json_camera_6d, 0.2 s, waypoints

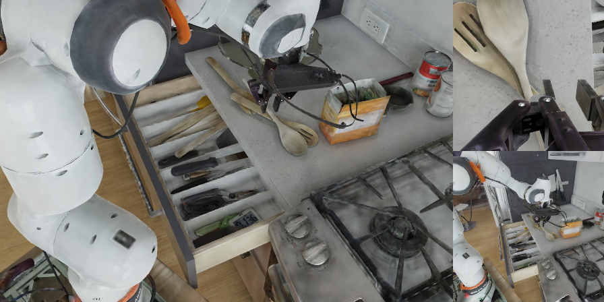R 110 -111 987, -9 61 79, -97 13 -21, 26. Camera 762, 1 -66 -75
{"arm": {"position": [0.110, -0.111, 0.987], "rotation": [0.235, 0.780, -0.579, -0.968, 0.133, -0.214], "gripper": 0.026}}

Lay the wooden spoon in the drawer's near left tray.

{"arm": {"position": [0.119, -0.132, 1.020], "rotation": [0.390, 0.755, -0.527, -0.918, 0.272, -0.290], "gripper": 0.026}}
